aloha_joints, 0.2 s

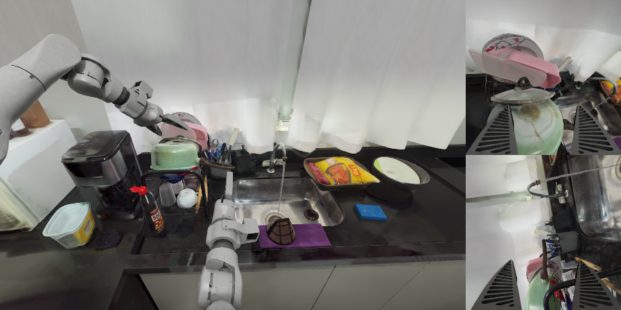R joints -61 4 -52 -101 86 53 -5, 565 36 423, 99 -3 -12, -11 19 -98, 119. L joints -29 49 54 -65 -94 72 8, 765 250 564, 57 -36 -74, -23 -93 28, 119. Base. Camera 60 25 894, 84 -2 -54, -3 -100 -1
[-0.507, 0.859, 0.937, -1.139, -1.648, 1.253, 0.139, 0.99, -1.066, 0.077, -0.905, -1.770, 1.502, 0.927, -0.092, 0.99, 0.000, 0.000, 0.000]

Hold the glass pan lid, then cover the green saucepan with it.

[-0.507, 0.859, 0.937, -1.139, -1.648, 1.253, 0.139, 0.99, -1.066, 0.077, -0.905, -1.770, 1.501, 0.926, -0.093, 0.99, 0.009, 0.006, 0.000]
